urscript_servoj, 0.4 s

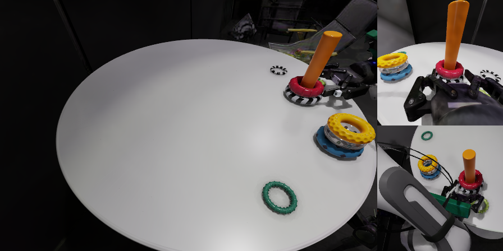R joints -16 45 -15 -113 84 89 23, 553 -29 44, 33 92 -21, 94 -34 0, 88. Camera 282 515 359, 63 -28 -72, -42 -91 -1
servoj([-0.2746, 0.7793, -0.2538, -1.9771, 1.4588, 1.5566, 0.3938])
rq_move(0)

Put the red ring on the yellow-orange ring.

servoj([-0.2421, 0.7593, -0.2465, -2.0002, 1.4817, 1.6134, 0.4032])
rq_move(1)
